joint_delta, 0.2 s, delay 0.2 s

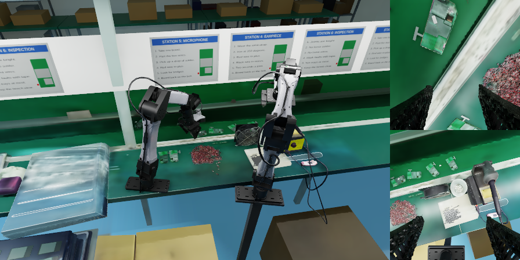R joints -14 77 99 -84 -6 -11, 277 -301 303, 48 0 -88, -2 -100 -1, 94. L joints -24 108 77 -51 4 16, 335 91 48, 9 -11 -99, -65 -76 3, 68. Camera -668 -41 902, 77 9 -63, 11 -99 0

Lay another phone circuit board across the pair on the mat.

L463769904345583844501
